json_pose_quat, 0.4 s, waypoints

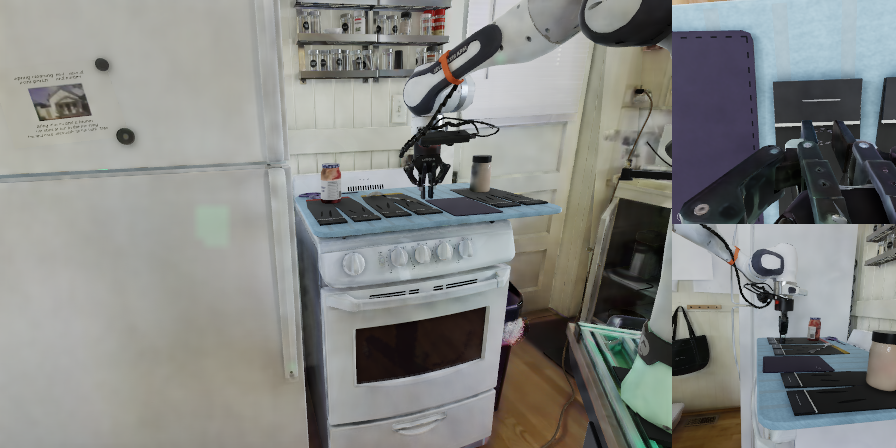R 374 470 98, -1 -3 -100, -51 86 -2, 18. Camera -641 331 311, 88 37 -28, 38 -92 -4
{"arm": {"position": [0.374, 0.470, 0.098], "rotation": [0.008, 0.263, -0.965, 0.013], "gripper": 0.018}}

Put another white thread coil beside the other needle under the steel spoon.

{"arm": {"position": [0.368, 0.468, 0.071], "rotation": [0.001, 0.289, -0.957, 0.000], "gripper": 0.000}}
